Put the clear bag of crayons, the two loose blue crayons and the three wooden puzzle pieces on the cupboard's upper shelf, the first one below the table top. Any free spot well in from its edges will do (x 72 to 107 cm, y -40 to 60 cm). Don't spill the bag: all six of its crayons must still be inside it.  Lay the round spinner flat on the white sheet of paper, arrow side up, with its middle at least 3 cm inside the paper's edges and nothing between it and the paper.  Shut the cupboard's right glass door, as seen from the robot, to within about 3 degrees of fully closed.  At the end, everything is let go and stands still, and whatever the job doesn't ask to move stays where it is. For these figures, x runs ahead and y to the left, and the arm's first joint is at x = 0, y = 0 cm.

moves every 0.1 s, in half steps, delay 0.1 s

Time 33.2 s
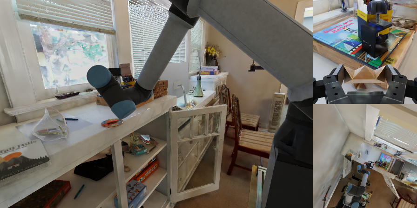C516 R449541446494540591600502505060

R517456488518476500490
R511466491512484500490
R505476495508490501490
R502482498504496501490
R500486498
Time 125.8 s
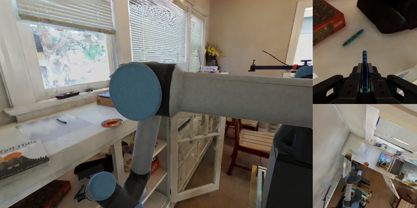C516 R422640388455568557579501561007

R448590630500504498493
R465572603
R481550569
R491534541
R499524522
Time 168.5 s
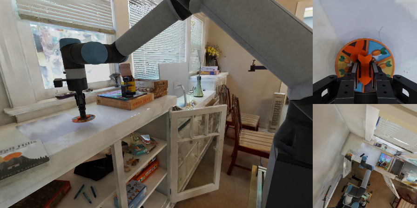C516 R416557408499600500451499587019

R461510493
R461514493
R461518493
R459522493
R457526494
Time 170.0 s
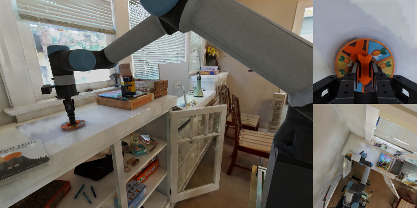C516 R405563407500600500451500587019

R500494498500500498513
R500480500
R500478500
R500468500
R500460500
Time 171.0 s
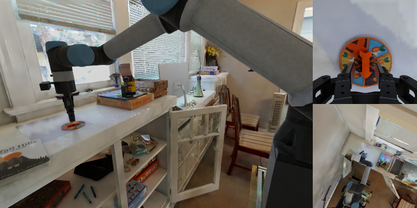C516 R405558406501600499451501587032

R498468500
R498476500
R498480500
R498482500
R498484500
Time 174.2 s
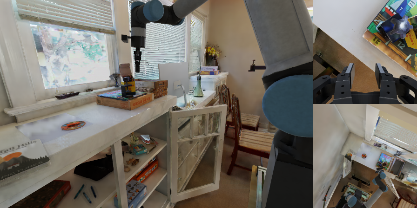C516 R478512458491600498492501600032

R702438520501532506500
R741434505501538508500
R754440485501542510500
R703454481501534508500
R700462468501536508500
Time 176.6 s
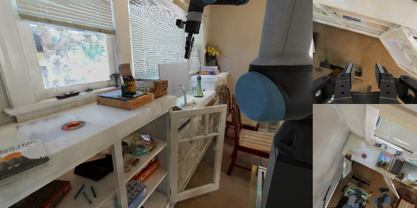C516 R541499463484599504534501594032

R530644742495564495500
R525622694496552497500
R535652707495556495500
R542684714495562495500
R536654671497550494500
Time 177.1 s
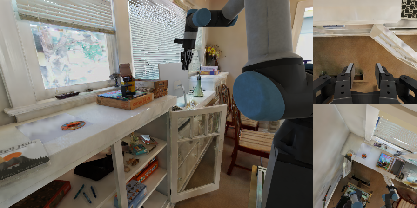C516 R544517493487599506559503581032

R546692684497556494500
R536648633497542496500
R546686647497550496500
R554722652497556496500
R546686623497546496500
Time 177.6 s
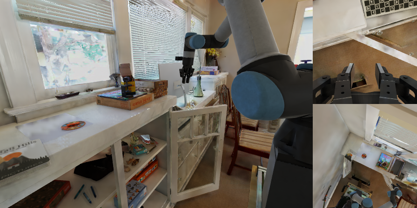C516 R550542518491599507578503562032

R555716624497552496500
R557732614497554496500
R547688585499542496500
R549696578499542496500
R547688564499540496500
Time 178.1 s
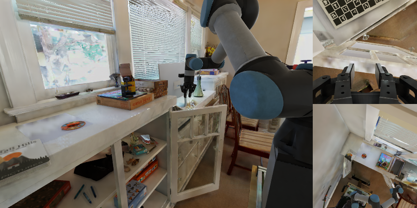C516 R558573536495600507592502539032

R543676553500536498500
R535644540500530498500
R525602525500520498500
R516564514500512498500
R509536509500508498500
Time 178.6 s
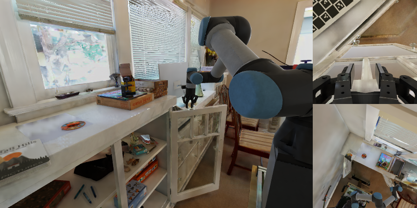C516 R564595543497600508597501524032

R505520505
R504514503
R502508502
R502506500
R500502500
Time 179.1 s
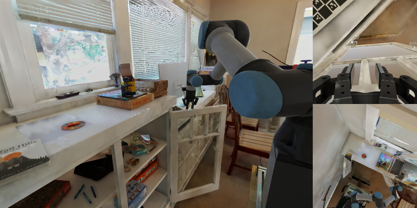C516 R564599544498600508598500521032

hold
hold
hold
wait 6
R502498488500498502469
R507498477500500502469
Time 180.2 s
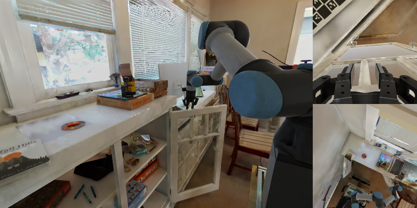C516 R565600544498600508598500521032

R507496475500500500469
R508494469502498500490
R507494465502498500478
R507494461504496499493
R507494465
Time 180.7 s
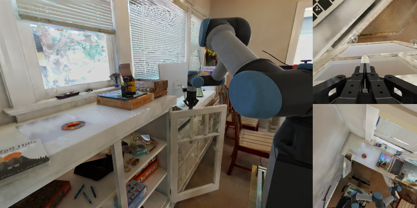C516 R565600540498600507598501522002

R505494463504496501500
R501494462504494501500
R499494458504494501498
R496494456506492501498
R497496458506492501498
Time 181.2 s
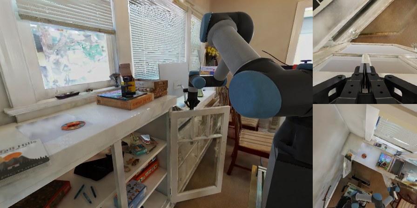C516 R565600533497600509597501524002

R495496458506492501498
R495496458506492501498
R492496457506492501498
R490494455506490501498
R491494459506492501498
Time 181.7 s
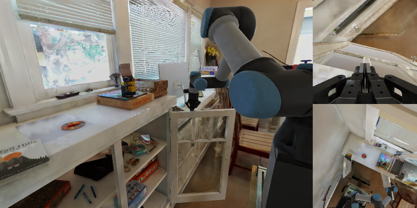C516 R565600527496599511596500528002

R489494459506490503498
R488496457506490503498
R486496457506490503498
R486496455508490503498
R487496459508490503498
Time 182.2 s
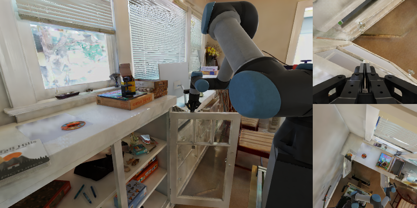C516 R564600520494599514594501533002

R484496458508490503498
R482496458511490505498
R480496458511490505498
R480496456513490504498
R481496460513490504498
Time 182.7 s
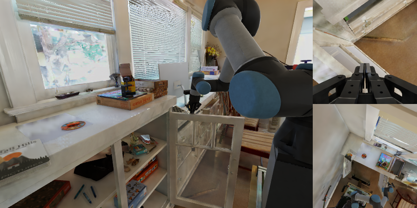C516 R562599514492598518593501538002

R481498460513490504498
R479498460513490506498
R476498459513490506498
R474498457515490506498
R477498461513490506498
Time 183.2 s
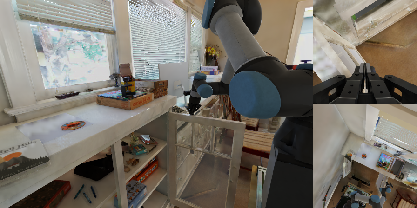C516 R559599508488596524591501542002

R477498461513490506498
R477498461513490506498
R475496461513490506498
R474496459515490506498
R475496463513490506498
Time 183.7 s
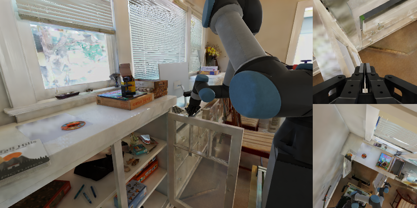C516 R556600502483594530588501547002

R475496461513490506498
R473498461513490506498
R471498461513490506498
R470498459513490508498
R473500463511490507498
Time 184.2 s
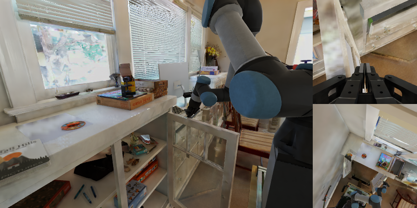C516 R552599496479591535586500551002

R471502461511490507498
R469504462509490507498
R465506462511490509498
R463506461511490509498
R465506464509492507498
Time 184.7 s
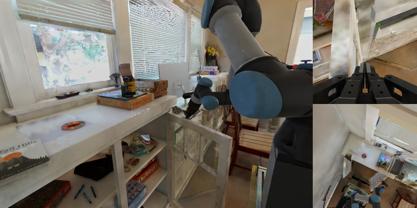C516 R548598491473588540583500555002

R463506464509490507498
R463506466509490507498
R459506467509490509498
R457506467509488509498
R462506469509490507498
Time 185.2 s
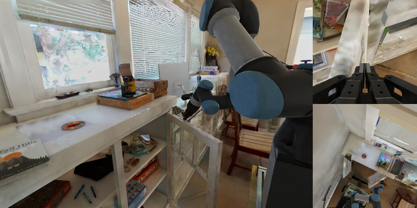C516 R543599487468584543580500559002

R460506471509490507498
R458506473509490507498
R456506473509488507498
R454506474507488507498
R456506475507488507498
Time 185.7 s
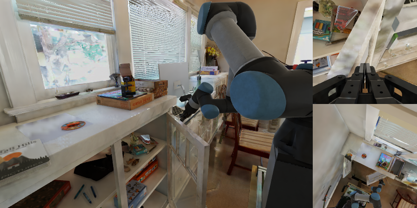C516 R537599483463581545577500564002

R457506477507490507498
R455506478507490507498
R453506478507490507498
R451506478507488509498
R455506482507490507498
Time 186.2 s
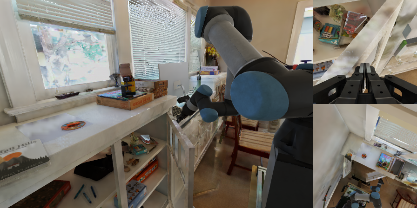C516 R531599481457578546574500568002

R454506484507490507498
R452506486507490507498
R450504486507490509498
R448504487507488509498
R452504488507490509498
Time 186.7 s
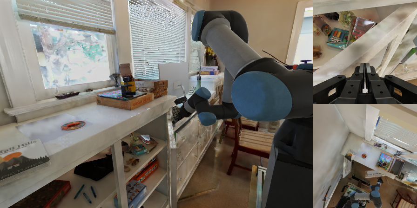C516 R524599478452574547570500571002

R452504490507490507498
R453504492507490507498
R451504494507490507498
R449504497507490509498
R453504496505490507498
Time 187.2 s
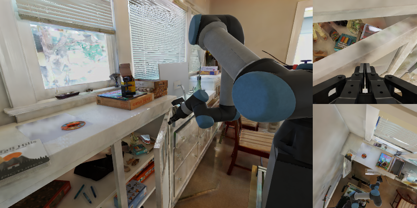C516 R517599478446570547566500575002

R451504498505490507498
R452504500503490508498
R450506503503490506498
R448506505503490506498
R452506504503492506498
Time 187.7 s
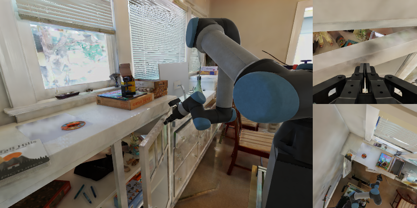C516 R510599478442567546562500578002

R452506504503492504498
R452506506503492504498
R456504506503492504498
R459504507500492502498
R461504507500492502498
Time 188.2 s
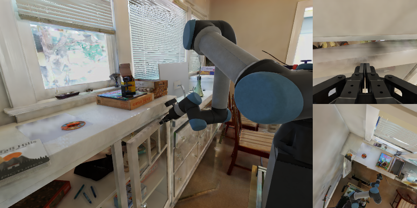C516 R503599479438565545559500581002

R470506504498494500498
R478506503
R486506500
R492506499
R505500491
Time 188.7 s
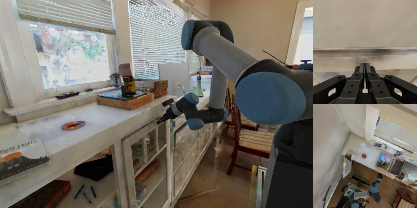C516 R500599480437565543557500582002

R514496486
R522492481
R528482480502500500540
R532474482502500502540
R530470484502500502540
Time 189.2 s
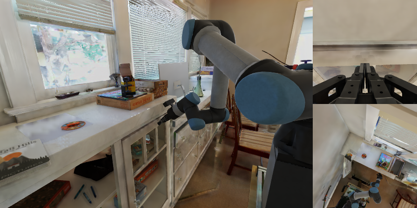C516 R501599478437565542556501583002

R528464484502500502540
R526460486502500500540
R525458489502500500540
R523456489502500500540
R523456489500500500540
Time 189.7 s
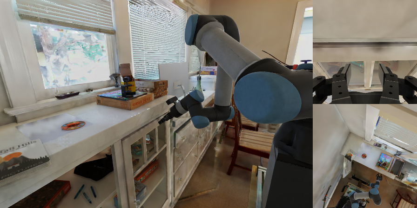C516 R505595475436565542556501583044

R523456489500500500539
R517466492500500500527
R512476496500500500513
R508484499
R504490501
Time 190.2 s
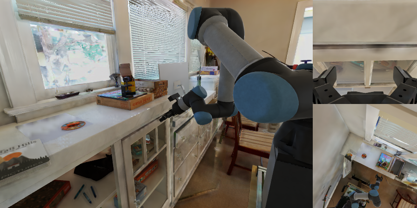C516 R508590473436565542556501583084

R504494501
R502494502
R502496502
R502496502
hold
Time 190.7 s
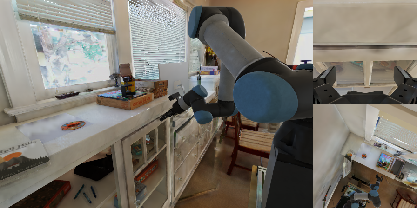C516 R508589473436565542556501583085

hold
hold
hold
hold
hold
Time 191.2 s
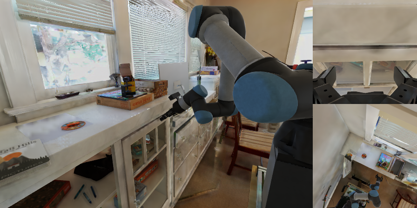C516 R508588474436565542556501583085

hold
hold
hold
hold
hold
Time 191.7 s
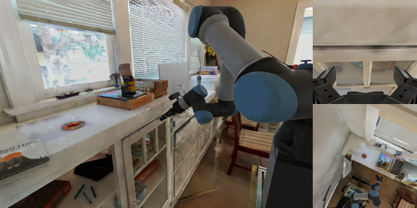C516 R508588474436565542556501583085

hold
hold
hold
hold
hold
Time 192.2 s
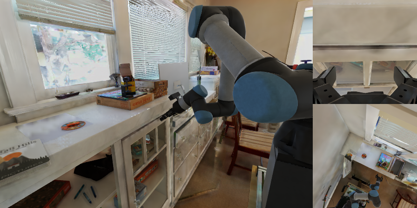C516 R508588474436565542556501583085

done
